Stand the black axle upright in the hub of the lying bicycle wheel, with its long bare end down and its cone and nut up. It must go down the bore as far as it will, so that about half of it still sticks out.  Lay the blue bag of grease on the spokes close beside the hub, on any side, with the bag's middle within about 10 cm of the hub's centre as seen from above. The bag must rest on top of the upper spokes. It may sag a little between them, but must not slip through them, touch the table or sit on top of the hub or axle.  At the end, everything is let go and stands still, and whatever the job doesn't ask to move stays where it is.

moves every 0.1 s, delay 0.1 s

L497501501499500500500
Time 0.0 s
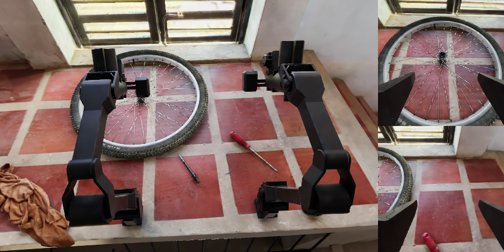C554 R559633389499564577600499503087 L440636383494567574600501507086

L490502504495498501500
L480503507491497503500
L470506508487496504500
L462510508483495503500
L457513506480494502500
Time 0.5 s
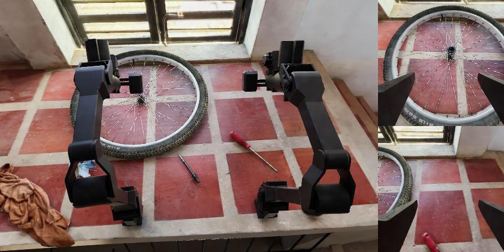C554 R559633389499564577600499503086 L431638386489577563599506511086

L453515504480495501500
L452517500480495500500
L454518496480496498500
L459518493482496497500
L465516491485497497500
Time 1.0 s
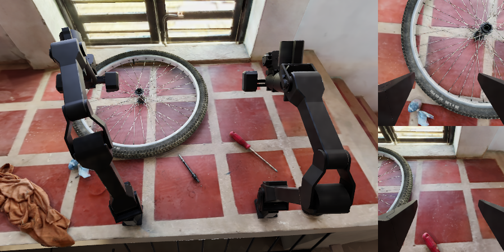C554 R559633389499564577600499503086 L406648386486595529598510517086

L474512492489498497500
L484507495493499498500
L494502498
hold
hold
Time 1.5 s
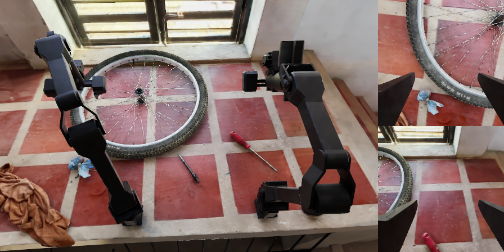C554 R559633389499564577600499503086 L399651383488598517598509518086

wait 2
R499501500
R497502500499498498500
R495504500499495496500
R491507500498492494500
R487510501498490492500
R484512500497487490500
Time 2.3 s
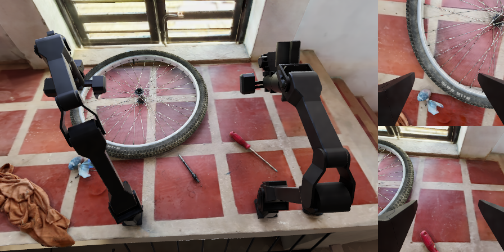C554 R556635389496566575599492513086 L399651384488598518598509518086

R482514499496485488500
R480515499496483487500
R477518498496480486500
R475519497497478485500
R473520495497476483500
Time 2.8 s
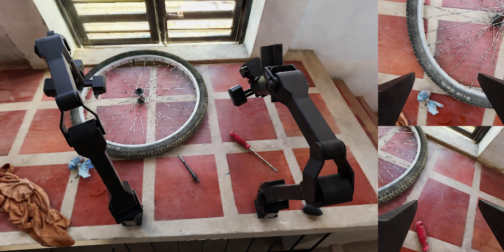C554 R547642389490572569588474540086 L399651384488598518598509518086

R472522493497475482500
R470523491497473482500
R471524490497471482500
R470525488498469481500
R470525486498468481500
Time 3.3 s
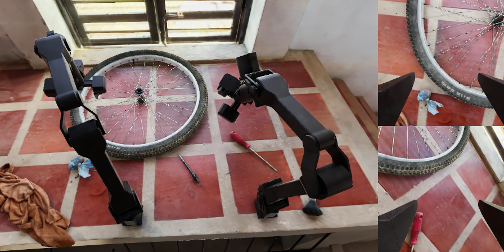C554 R532653385482580557549457576086 L399651384488598518598509518086

R470525483499467481500
R471525481499466481500
R471525479499465481500
R472525478500465482500
R474525476501464483500
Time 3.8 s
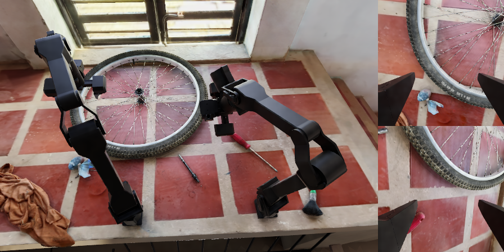C554 R517665376479588542483454587086 L399651384488598518598509518086

R476525475500463483500
R478524474500463484500
R480523473501463484500
R482522472501464485500
R483521472501465486500
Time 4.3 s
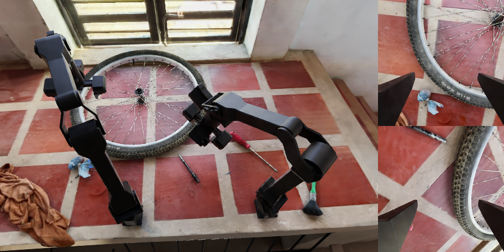C554 R504678361481594527419469550086 L399651384488598518598509518086

R485520472500466487500
R488520473500467488500
R490518474500468489500
R492517474500469490500
R494515476500471491500
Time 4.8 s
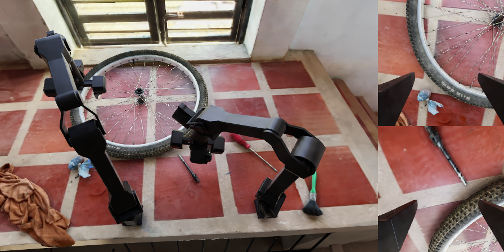C554 R499687348487598517401488497086 L399651384488598518598509518086

R495515478500474492500
R496513480500476493500
R498511482500478493500
R498509485500481494500
R499509487500484495500
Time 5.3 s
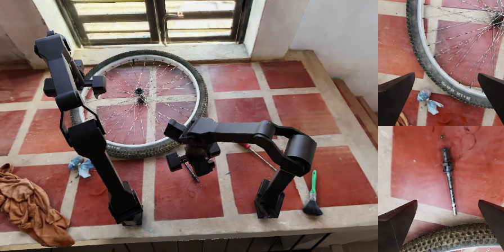C554 R497692339493599512408498460086 L399651384488598518598509518086

R499506489500488496500
R501505493500491497500
R501503496500495498500
R501502498
hold
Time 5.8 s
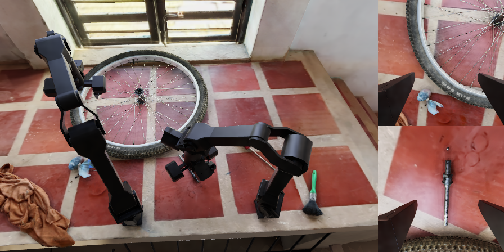C554 R496695336496599511416502445086 L399651384488598518598509518086

hold
hold
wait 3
R500503500500500501460
R499506499500499501460
R500508499500499501460
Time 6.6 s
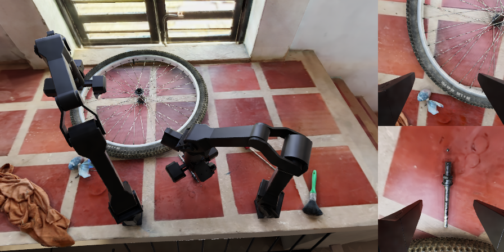C554 R497696335495599511416502445050 L399651384488598518598509518086

R500507500500499500475
R500507500
R499505500
R500506500
R500505500
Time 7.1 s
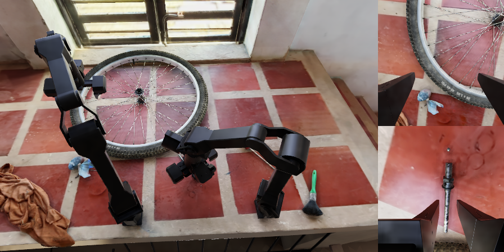C554 R497699335495599511417502445024 L399651384488598518598509518086

R500505500
R500505500
R499504499
R500504499
R500505500
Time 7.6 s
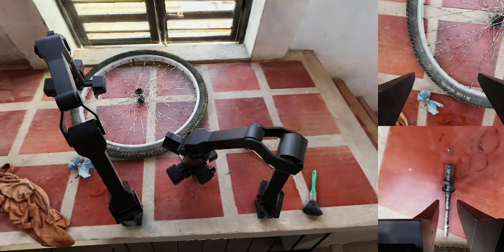C554 R497701335495599511417502445024 L399651384488598518598509518086

R500506500
R500505500
R500504499
R500503500
hold
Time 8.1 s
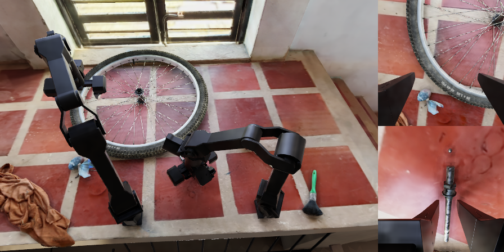C554 R497703335495599511417502445024 L399651384488598518598509518086

hold
hold
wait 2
R500500500500500500476
R499500499500500500476
R499500499500500500490
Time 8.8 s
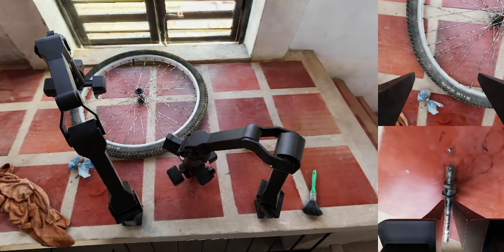C554 R497703335495599511417502445007 L399651384488598518598509518086

R500500500500500500494
R500500500500500500494
R500500500500500500494
R501495500
R500488500
R499490500
R499490500
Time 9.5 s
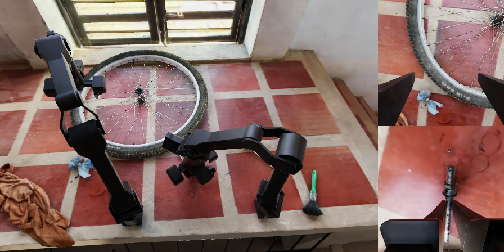C554 R497701335496599511417502445007 L399651384488598518598509518086

R499487500
R499489501
R500490501
R499487500
R499489500
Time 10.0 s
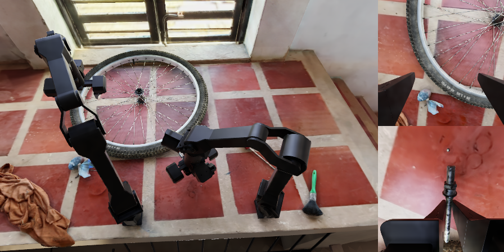C554 R497696335496599511417502445007 L399651384488598518598509518086

R499489500500507504494
R500487501501514508494
R500490500501511507494
R500491500501510507494
R499487500501513508494
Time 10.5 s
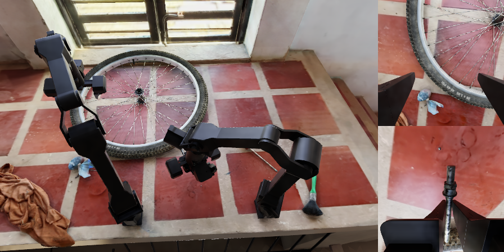C554 R496691335489599513410496456007 L399651384488598518598509518086

R499489501500511507494
R500490501500510507494
R500488500500512509494
R500490500500510507494
R499490500499511507494
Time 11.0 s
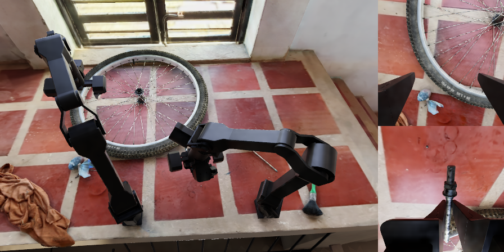C554 R496685336480596518404484476007 L399651384488598518598509518086

R499487501499513509494
R500490501499510507494
R500496500494521507494
R500500500488536508494
R500499500485548511494
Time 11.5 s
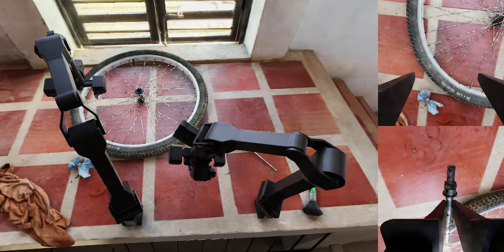C554 R496682336474594520404472504007 L399651384488598518598509518086

R500499500485549511494
R500499500485547511494
R499499501485545510494
R499500500491527506494
R500500500497509502494
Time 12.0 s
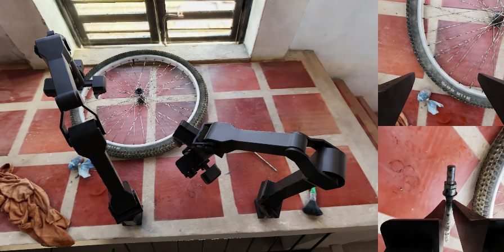C554 R496682336473594520444468576007 L399651384488598518598509518086

hold
hold
hold
hold
R495497504500502502494
R482493514501507506494
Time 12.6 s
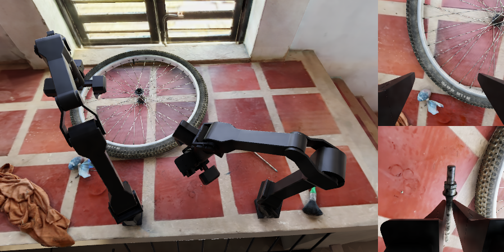C554 R495682336473594520446468578007 L399651384488598518598509518086

R463486528501513512494
R447479543501519519494
R437474557501523524494
R430471568500526528494
R429469578499527532494
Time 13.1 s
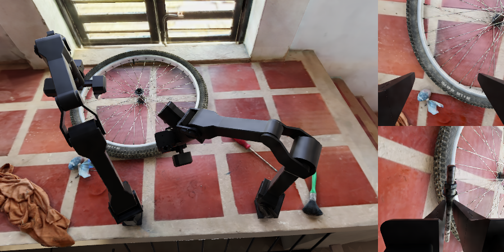C554 R469673360453581535489455589007 L399651384488598518598509518086

R432469585498527535494
R440470588498526537494
R450472588498524538494
R462474583498520537494
R474479576498517534494
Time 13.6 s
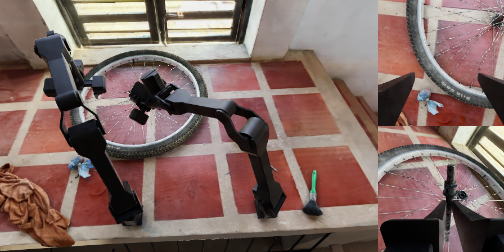C554 R442661404434545560553471580007 L399651384488598518598509518086

R483483565499513531494
R490487552500509526494
R495490537500506519494
R498494521500504512494
R500497508500502505494
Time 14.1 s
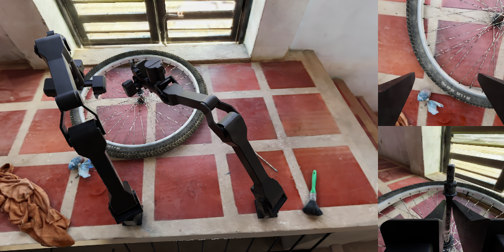C554 R437656427433520571572496569007 L399651384488598518598509518086

hold
hold
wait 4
R499502500
R498505501
R498505501
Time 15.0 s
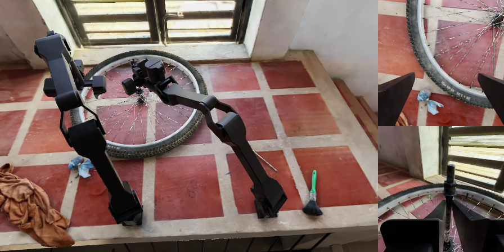C554 R437656428433518572573498568007 L399651384488598518598509518086

R497505500
R498504501
R498504500
R498504501
R498505500
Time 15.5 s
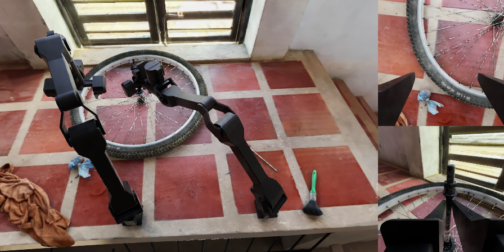C554 R436659429433518572573498568007 L399651384488598518598509518086

R498504500
R499504500
R499504500
R500505500
R501505500
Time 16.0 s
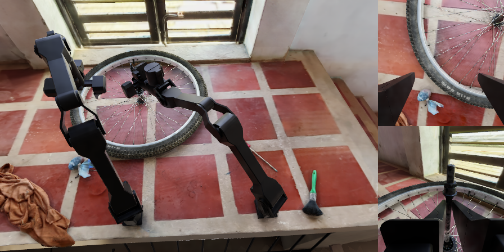C554 R436661429433518572573498569007 L399651384488598518598509518086

R500505500
R499502500
hold
hold
hold
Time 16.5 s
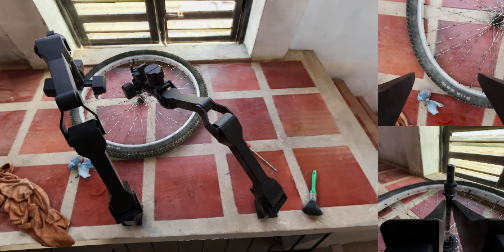C554 R436662429433518572573498569007 L399651384488598518598509518086

hold
R501500500
R501502499
R501503500
R500505500
R500505500
R500507500
R500506500
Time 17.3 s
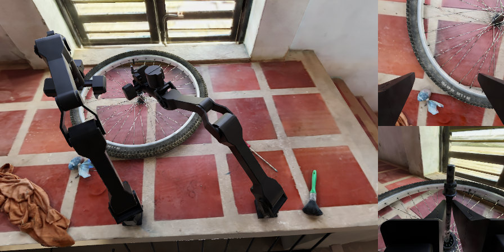C554 R436663429433518572573498569007 L399651384488598518598509518086

R500506500
R500505500
R500505500
R500505500
R500503500
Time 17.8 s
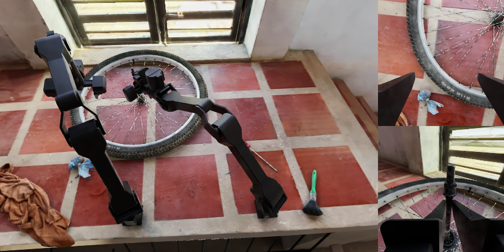C554 R436666429433518572573498569007 L399651384488598518598509518086

hold
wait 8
R500506501
R500511501
R501513501
R501512501
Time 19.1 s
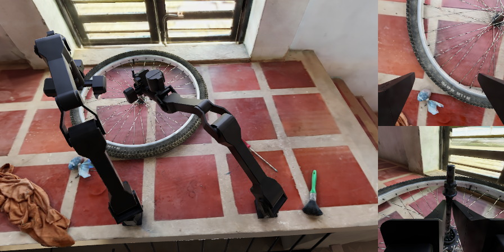C554 R436669429433518572573498568007 L399651384488598518598509518086

R500511500
R500509501
R500509501
R500506501
R500506500
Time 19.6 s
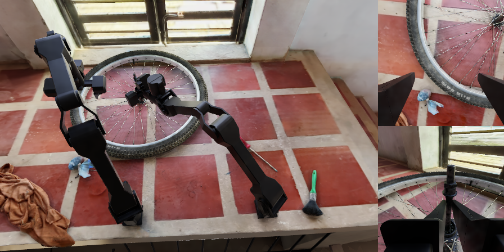C554 R436674429433519572573498568007 L399651384488598518598509518086

R500505500
R500505500
R500505500
R500505500
R500505500
